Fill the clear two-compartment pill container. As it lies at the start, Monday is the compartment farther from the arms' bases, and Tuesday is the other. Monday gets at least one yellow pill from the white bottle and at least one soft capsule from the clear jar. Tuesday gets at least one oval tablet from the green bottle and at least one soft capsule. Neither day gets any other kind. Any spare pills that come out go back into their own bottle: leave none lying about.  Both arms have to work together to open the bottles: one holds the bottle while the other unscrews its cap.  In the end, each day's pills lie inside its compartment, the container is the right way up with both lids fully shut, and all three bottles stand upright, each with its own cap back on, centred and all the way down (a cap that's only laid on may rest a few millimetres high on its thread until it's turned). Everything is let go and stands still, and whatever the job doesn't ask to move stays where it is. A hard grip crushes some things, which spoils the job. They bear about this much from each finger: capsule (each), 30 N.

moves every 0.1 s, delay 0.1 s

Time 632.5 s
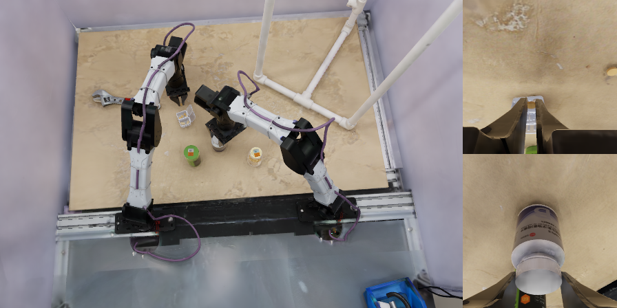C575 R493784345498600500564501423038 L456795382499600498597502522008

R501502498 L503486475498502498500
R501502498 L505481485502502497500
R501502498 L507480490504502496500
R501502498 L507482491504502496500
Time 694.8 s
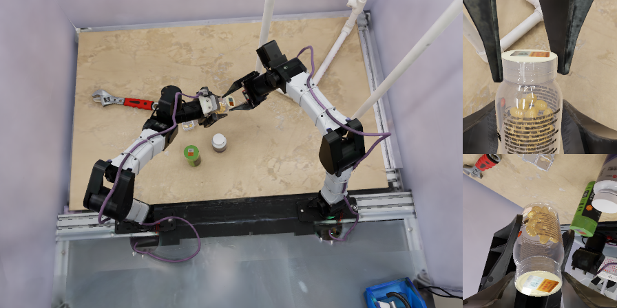C575 R500752364429570496544540420039 L498758366591527533528520406050

R497503501492506499490 L497502501
R497503501493506499490 L497502501
R497503501493506499490 L497502501
R497503501493505499490 L497502501
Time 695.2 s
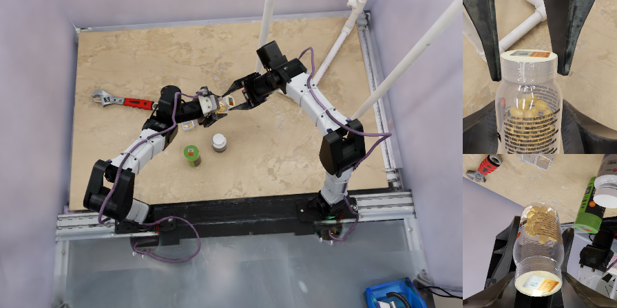C575 R500752365429570496541538417039 L498758366591527533528519406050

R498503501493505499490 L498502501
R499503501494504499490 L499502501
R499503501495504499490 L499502501
R500503500496503500490 L499502500
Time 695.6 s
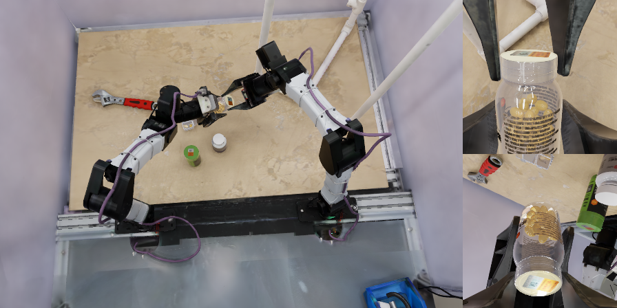C575 R500752365429570496539535415039 L498758366591526533529519406050

R500503500497502500490 L499502500
R501503501
hold
hold
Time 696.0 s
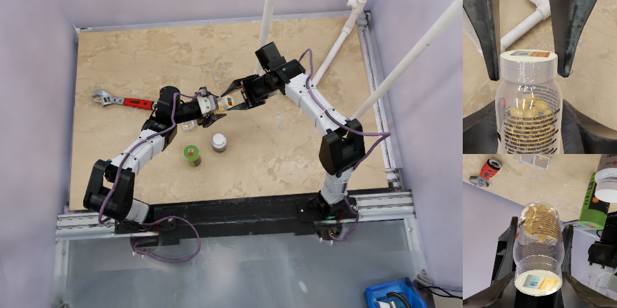C575 R499752364429570496536531412039 L497759366590526534529519406050

hold
hold
R500501499502497500490
R500501498502497500490
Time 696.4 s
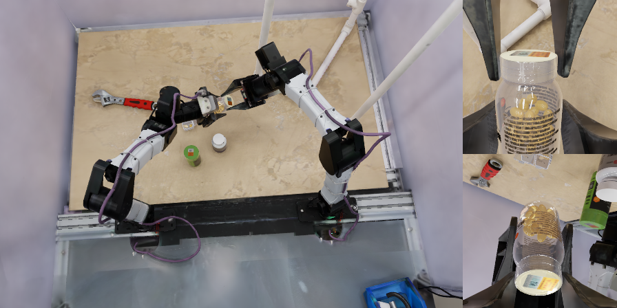C575 R499752365429570496536531412039 L497759366590526534529521407050

R500501498502497500490
hold
hold
hold
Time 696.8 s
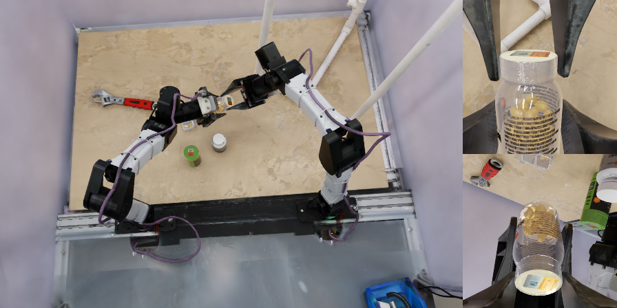C575 R499752365429570496536532412039 L497759367590526534529522407050

R501501498
L498503498
L496505498
L495506497
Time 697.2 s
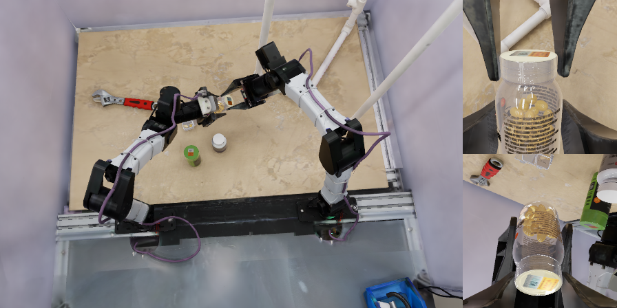C575 R499752365428570496536532413039 L497759367590527535529522407050

L493507497
L491509497
L489511498
L489511497497500500490
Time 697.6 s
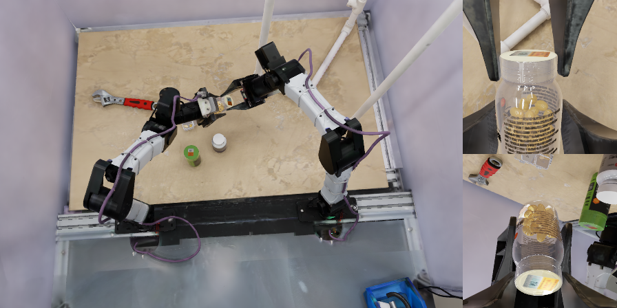C575 R499753365428569495538533413039 L497759367590525535530524407050

L490511497496500501490
L490511497496500501490
L490511498495500501490
L490511497495500501490
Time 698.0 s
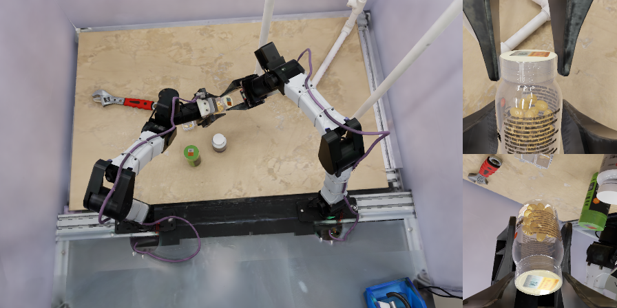C575 R499752365428569495538533414039 L497759367590524535530524408050

L490511498495500501490
L491511497495500501490
R502499500 L492511498495499502490
R503499501 L493511498495499502490
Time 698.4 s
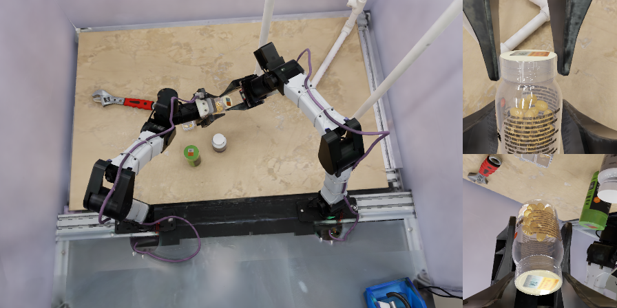C575 R498752364428569495538533414039 L496759366591524534529524407050

R503499501 L493511498495499502490
R503499501 L493511498495499502490
R503499501 L493511498495499502490
R503500501 L492511498495499502490
R503499501 L493511498495499502490
R503499501 L493511498495499502490
R503500501 L493511498495499502490
R503500501 L493511498495499502537
R503499501 L493511499495499502537
R503500501 L493511499495499502535
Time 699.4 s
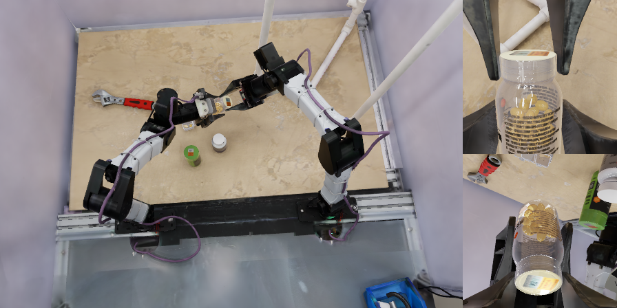C575 R499753364429570494538532413039 L495759367591524535529525408067

R499497505 L502509493494501501500
R498497505 L505507493496502500500
R497496505503501501490 L505504494497501500500
R497496505503501501490 L505502495
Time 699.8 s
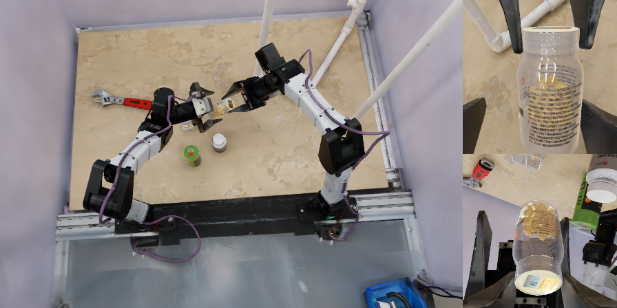C575 R500753363430571493539529413039 L493762367589527536530523407086

R497496505503501501490 L493498491
R497496505503501502490 L482494486
R497496504502501502490 L472490482
R497496503 L467486481
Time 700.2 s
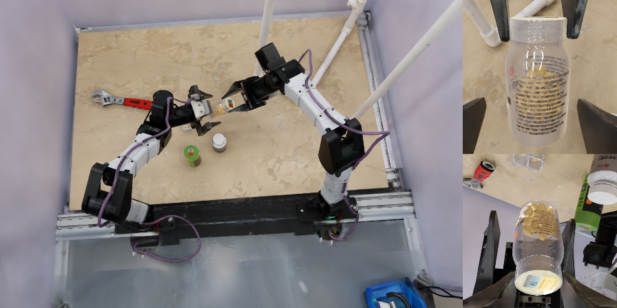C575 R500753364430571494538531413039 L489761364589528537532521408086

R508492491501500495490 L470489482500504499500
R518487479501499489490 L474495481498505499500
R524484473501499485490 L479499483498506499500
R531486463502498483490 L478512487495505499500
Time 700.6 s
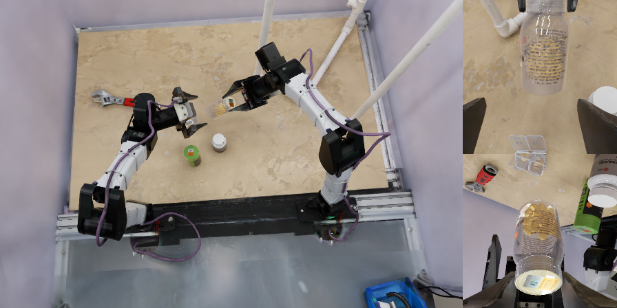C575 R502752363434575496539530413039 L478757361588527539534522409086

R534493456502497481490 L476521491493505499500
R533503455500496480490 L477526494492504499500
R534515452498496478490 L477533497491504499500
R536524452496497476490 L478537498490505499500
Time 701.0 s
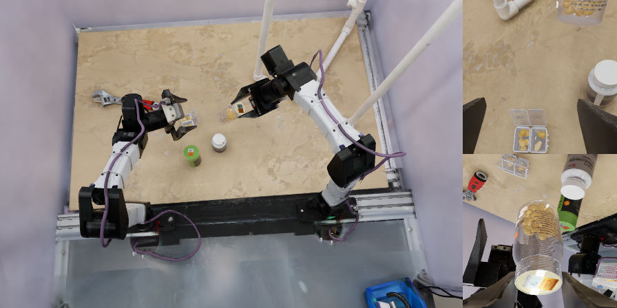C575 R510746354444583501544530415039 L470763361587530538535518408086

R536527452496497476490 L479537499491505498500
R536526454497497476490 L478535500491504498500
R536525456498497477490 L478530503493504497500
R534526459498498477490 L479525505494504497500
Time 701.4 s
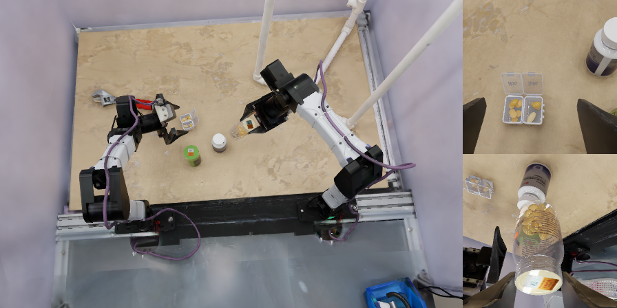C575 R516751344458591500550522416039 L462775361587535536535508407086

R529534466498499476490 L478524507494504497496
R524540474498500476490 L478526505494504496500
R521543480498500476490 L479524504494504496500
R517547487498501477490 L487515501496504495500
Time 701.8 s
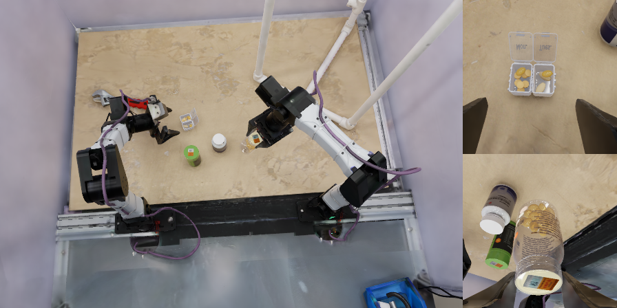C575 R522758335475597500556515419039 L454786364586539533536500407083

R513547493499501479490 L497503499499504495500
R510549496499501481490 L503494499501504494500
R509541497499501484490 L505492500502503494500
R509534498499501488490 L504491501501502494500
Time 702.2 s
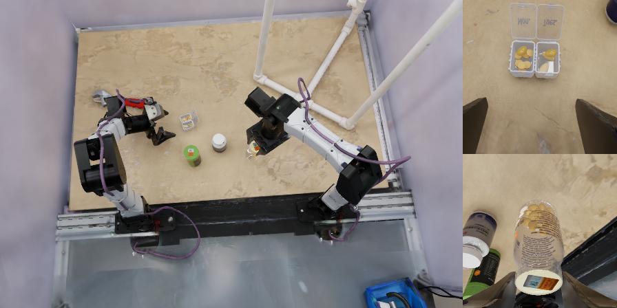C575 R523769333489599500559506419039 L451790363586541531534498406083

R510529497499501491490 L504492502501502494500
R511528496498501492490 L503492502501502495500
R511527494498501492490 L502495502501501496500
R510522494498501493490
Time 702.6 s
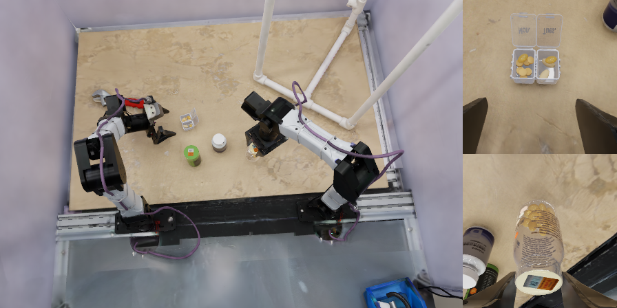C575 R523774334493600501558505419039 L452788364588537530533499405083

R510521494497501493490
R510521493497500493490 L500502499
R510519493497500493490 L500502499
R511521492497500493490 L500502499
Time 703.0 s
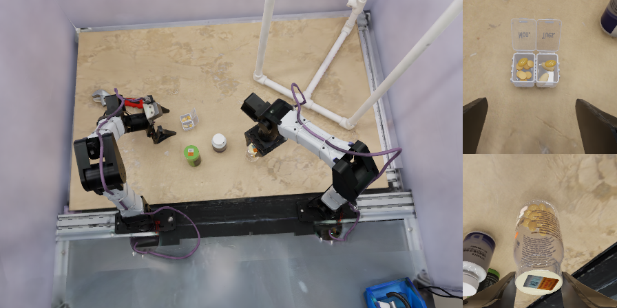C575 R523777334492600502558506419039 L452787364589535530532498405083

R511521492497500493490 L500502498
R511520491496500492490 L500502498
R511517491496500492490 L500502498
R511514492497500493490 L500502498
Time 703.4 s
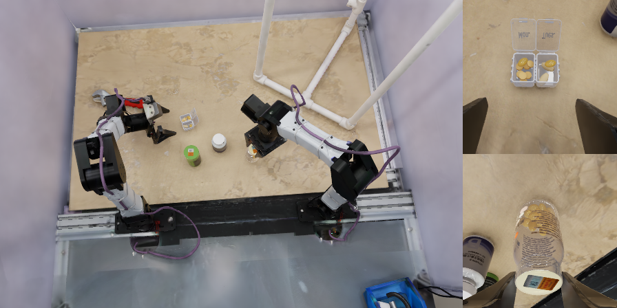C575 R523779334493600502558506419039 L452787364589535530532498405083

R511512492497500493490 L500502498
R512512491497500493490 L500502499
R512512491497500493490
R511511492497500493490
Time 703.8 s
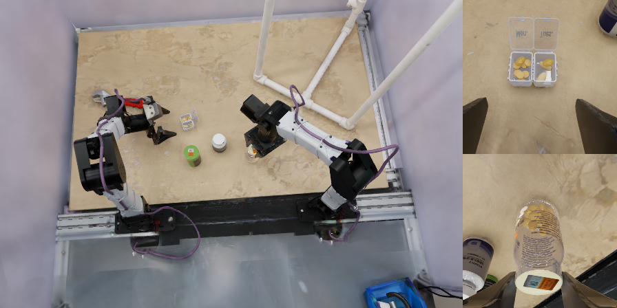C575 R523780334493600502558505419039 L452788364589535529532497405083

R507508494498500495490
R505504496498501497490
R505502496
R505502496
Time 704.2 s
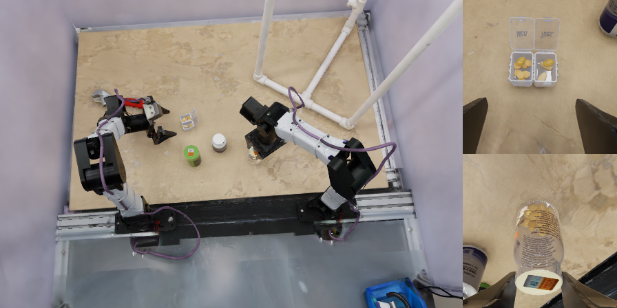C575 R524782334496600501558503419039 L452788364589535529532497405083

R505502496
R505502496
R505502496
R504501496
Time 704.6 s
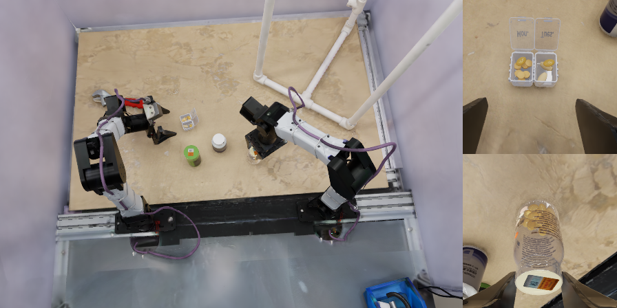C575 R524782334496600501558503418039 L452788364589535530532497405083

R504501496
R504502497
R504501497
R504501497
R504501497
R504501497
R504501497
R503501497
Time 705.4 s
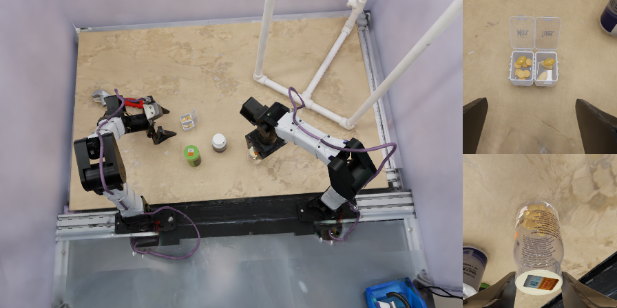C575 R524782333497600501557503418039 L452788364589536530533498406083

R503501497
R503501497
R503501497
R503501498
R503501498
R503501498
R503501498
R502501498
R502501498
R502501498
R502501498499499499531
R502501498499499499531
R502501498499499499529
R498500503
R489495511504499504500
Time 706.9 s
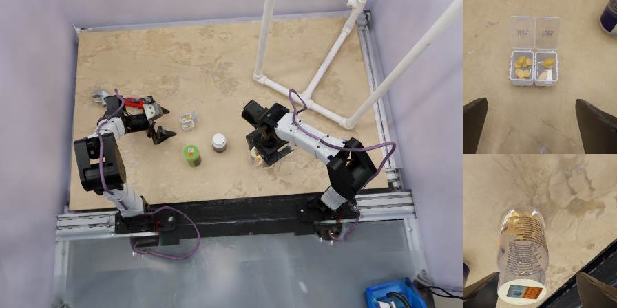C575 R528783330502600496557495418069 L452788364588536530533498406083

R488495512505499505500
R487495512505500505500
R488494512505500505500
R489494511505500505500
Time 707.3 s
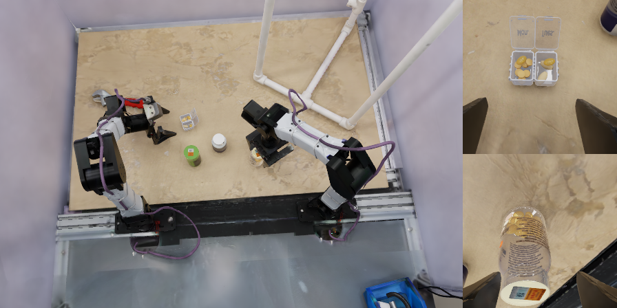C575 R528784330502600496558496418069 L452788364588536530533498406083

R491486508504500504500
R495480505502500502500
R498469502
R503462497
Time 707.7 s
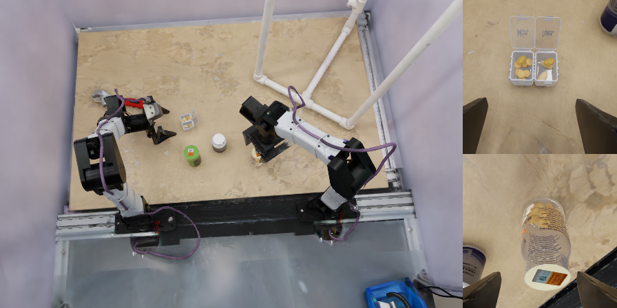C575 R523778335496600502558504418069 L452788364588536530533498406083

R507461493501495499460
R510461492503490500460
R510468493507484502461
R507472495511479504487
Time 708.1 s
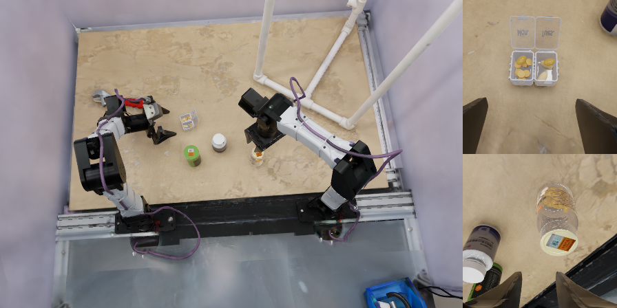C575 R523768336494600505563508422027 L452788364588536530533498406083

R501481500513477505492
R494489506514475506500
R489496511515475507500
R485501514516474508500
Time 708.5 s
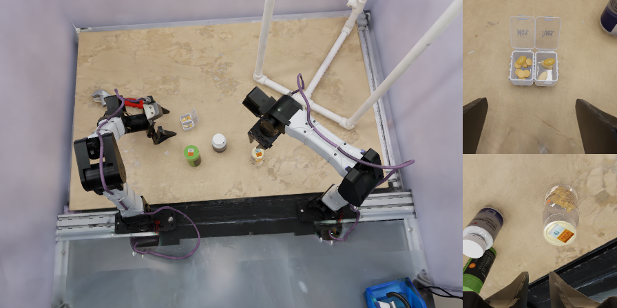C575 R522763337487598514577519439019 L452788364588536530533498406083

R484502515517474508500
R482501517518474509500
R480499518518474510500
R480499518518474511500
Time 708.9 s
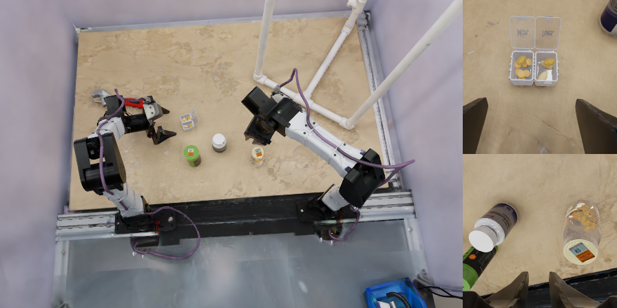C575 R518765341479595522586529459019 L452788364588536530533498406083

R479498518518474512500
R478497518518473512500
R477495519518473513500
R476493520518473513500
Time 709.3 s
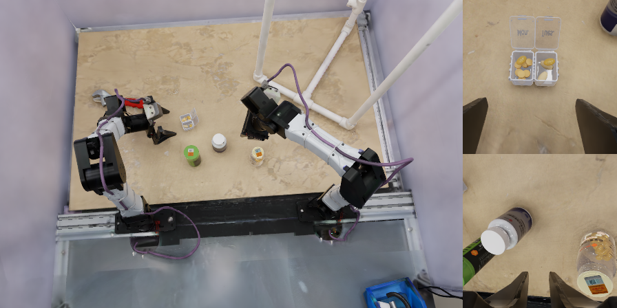C575 R514767346467590529591538485019 L452788364588536530533498406083

R476494519518473514500
R475496518518473513500
R475499517517473513500
R474499517517472513500
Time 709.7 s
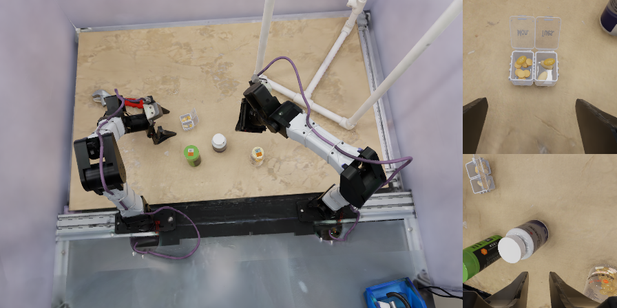C575 R509767351452582532588546512019 L452788364588536530533497406083

R474500517517472512500
R475501517517472512500
R475499516517471513500
R475499515517471513500
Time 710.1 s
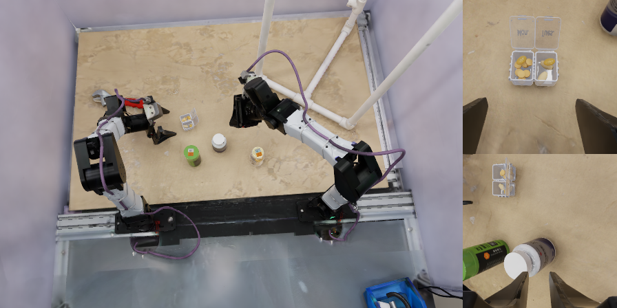C575 R502768357438573529577549541019 L452788364588536530533497406083

R475498514518471513500
R475497513518470514500
R474495513519470514500
R475493515519470515500
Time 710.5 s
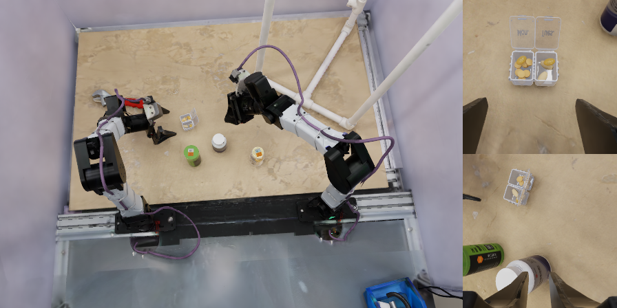C575 R498772362427565521561548563019 L452788364588536530533497406083

R475491515520470515500
R474488515520470516500
R476490512521470517500 L506508502
R477493510520470517500 L513516504
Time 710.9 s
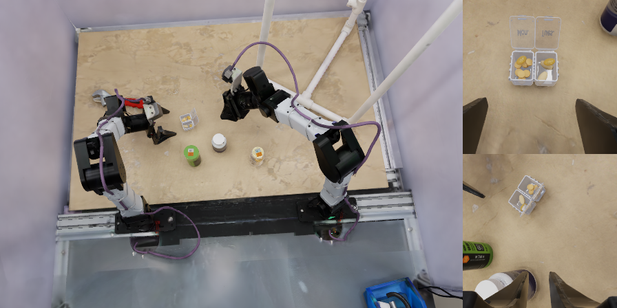C575 R493775366420558512543543579019 L452788364588536530533498406083

R480498507520470516500 L519522507500501500500
R481499507520470516500 L523524511
R482499506520470516500 L521519514
R483500505520469517500 L518514515
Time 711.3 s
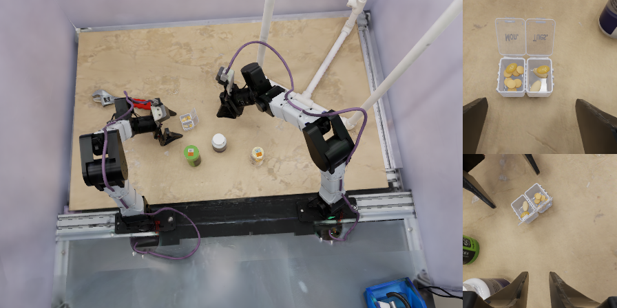C575 R489780369413550497516533593019 L459794364590536527530496405083

R484500505520469517500 L514509515501497501500
R485502503519469516500 L510508514501497501500
R486504500517470515500 L505507510
R487506497515470514500 L502506507
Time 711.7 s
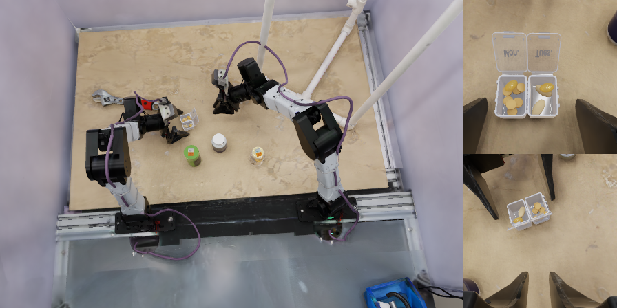C575 R485784373411543485492517598019 L463795366589536528531497405083

R492503492510477511500 L500505505
R491501488505483509500 L500505504
R491498484501489507500 L500505503
R488495486500491507500 L500505502
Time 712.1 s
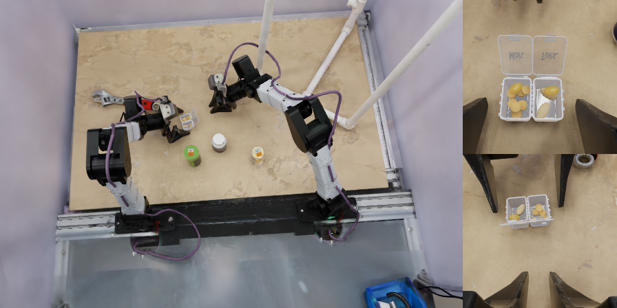C575 R482788374412541475474505596019 L463795367589536529532498405083

R487495488499493507500 L500505502
R485494487499493507500 L500503501
R484493487499493507500
R483493488499493507500
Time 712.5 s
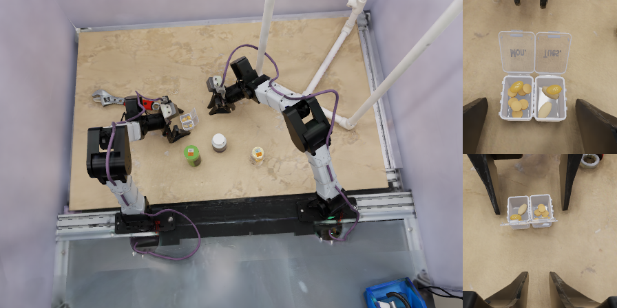C575 R480790372413541473472504596019 L463797368588536529533497405083

R484493489499494507500
R487492490498494507500
R490491491498495506500
R492490492498495506500
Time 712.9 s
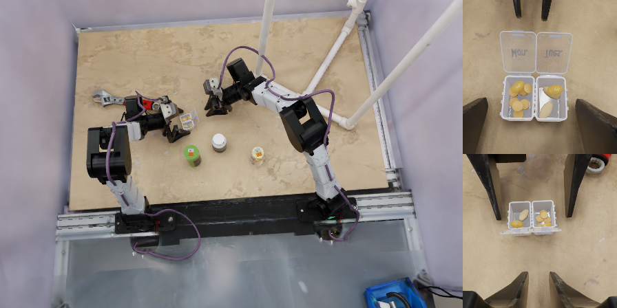C575 R478791372413541472470502595019 L463797368588536530533498405083

R492489492498496506500
R493489491497496506500
R493490491497496506500
R494491491497496505500
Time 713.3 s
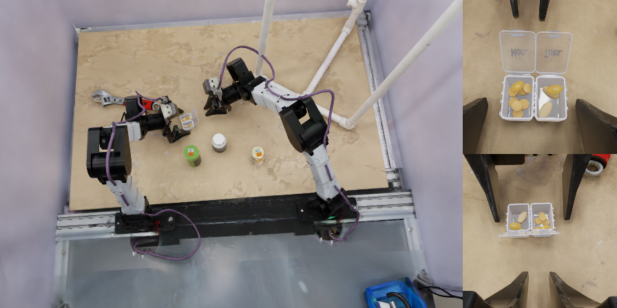C575 R477790372413539471469501595019 L463797368588536530533497405083

R496494492497496504500
R498496494498498502500
R500498497
hold
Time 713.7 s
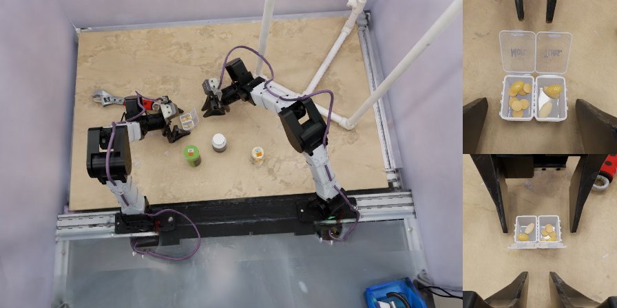C575 R476788370412535468466502594019 L463797368588536529533497405083

hold
hold
hold
hold
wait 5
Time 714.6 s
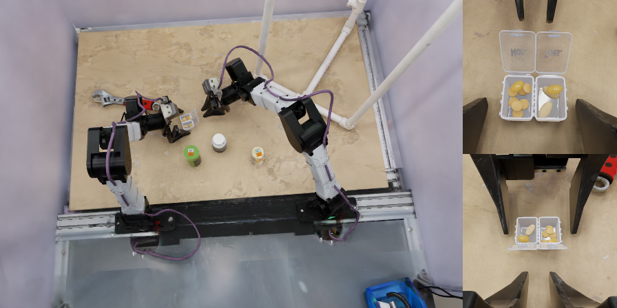C575 R476788370412535468466502594019 L463797368588536529533497405083

hold
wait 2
L500500500500500500495
L501500500500500499495
L500500500500500500492
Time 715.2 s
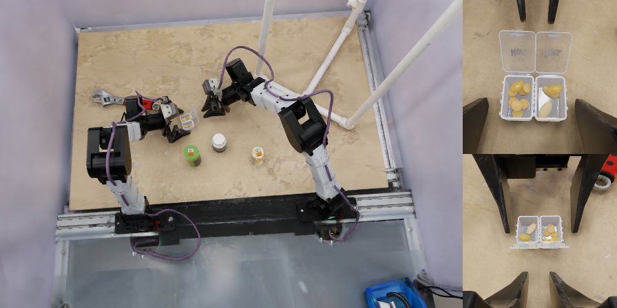C575 R476788369412535467466503594019 L463797368588536529533497405080

L500499500500500500492
L500499501500500500492
L500499501500500500492
L500499501500500500492
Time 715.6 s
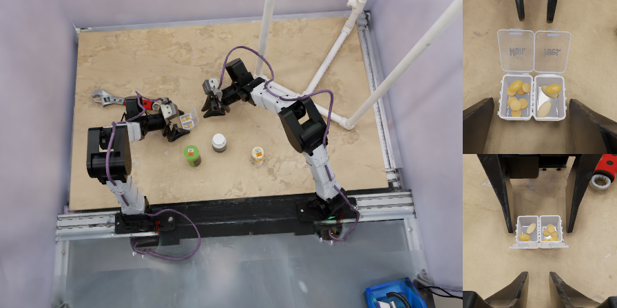C575 R476788370412535468466503594019 L463797368588536529533497406070

L500499501500500500492
L500499501500500500492
L500499501500500500492
L500499502500500500492
